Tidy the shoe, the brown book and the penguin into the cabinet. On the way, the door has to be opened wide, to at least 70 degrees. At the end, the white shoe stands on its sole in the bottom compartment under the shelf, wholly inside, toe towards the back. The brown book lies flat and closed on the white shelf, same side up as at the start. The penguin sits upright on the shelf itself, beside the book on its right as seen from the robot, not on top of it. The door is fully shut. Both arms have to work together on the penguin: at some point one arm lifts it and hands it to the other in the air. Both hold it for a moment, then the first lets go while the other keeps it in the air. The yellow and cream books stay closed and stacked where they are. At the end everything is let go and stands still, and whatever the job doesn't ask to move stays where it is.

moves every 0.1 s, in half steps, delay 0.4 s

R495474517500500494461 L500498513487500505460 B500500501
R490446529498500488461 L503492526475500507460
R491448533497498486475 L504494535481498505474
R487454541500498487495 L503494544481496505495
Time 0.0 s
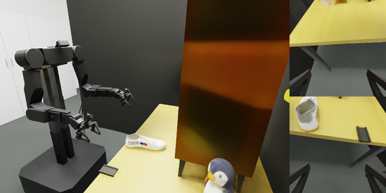C520 R425641455576554465466487407100e312618490 L473638581583552479468515407099e364617627

R484448544500498487500 L500494534473498508500
R486454537498498488500 L502494535482498504500
R487448541498498488500 L504494539482498504500
R485444540499500485500 L502494535473498508500
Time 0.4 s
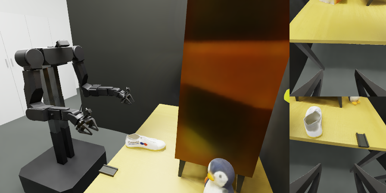C520 R424633459580548464466488407058e310618492 L473638584580552472467499405057e363617629

R487452539500498487500 L503500537481498507500
R487454539500498487500 L503504542482498509500
R483444540497498486500 L499502539474498512500
R484454538500500489500 L503502537483496506500
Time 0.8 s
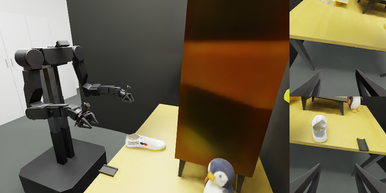C520 R422625466584542465466489407060e307619496 L473636588578550463468481407059e362616632

R487452541501498487500 L502504540481498507500
R485444540499498485500 L499502537472500510500
R485454535498500490500 L505506541484496508500
R486452537500500487500 L504504539482496509500
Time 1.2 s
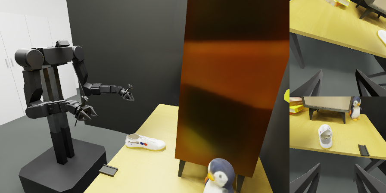C520 R421617472587535465467490406060e304619500 L473635593576548456470465411059e361616634

R486444542499498485500 L500500534474500510500
R483454536500498489500e488498507 L503500537483498506500
R483450536501500487500e489498504 L505500543481496507500
R483444540497498486500 L502496535471498509500
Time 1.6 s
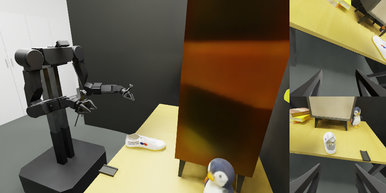C520 R419607479590526466467492406060e303620504 L473635599574544448473449418059e361615637

R482456532498498490500 L504502535481496507500
R484452532500498489500 L508500538481496507500
R484446538500498487500 L506492534473498508500
R485452535501498487500e497498503 L509496535481498507500
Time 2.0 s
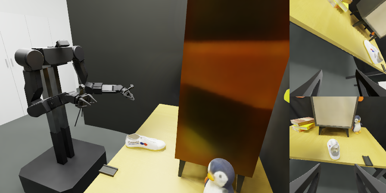C520 R418597487593518467467494406060e302620507 L472634604571538441476434429059e361614638

R483454534501500487500e498498501 L511490536479498506500
R483448540498498488500 L511484534470498505500
R484454532498498490500 L513492534480496503500
R484452532500498487500 L511494536481496505500
